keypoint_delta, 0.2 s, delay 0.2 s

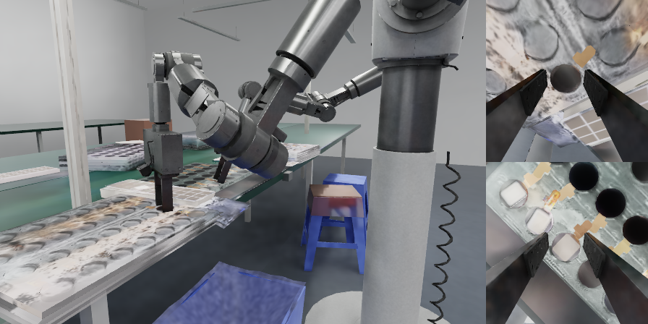R -81 244 1020, -37 92 -14, -32 1 95, 47. L -188 232 702, -1 100 0, -50 -1 87, 47. Camera 266, 0 18 98, 100 1 0

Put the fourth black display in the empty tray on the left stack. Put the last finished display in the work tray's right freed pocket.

R523468538490500514506499509 L510468521501500495497500503
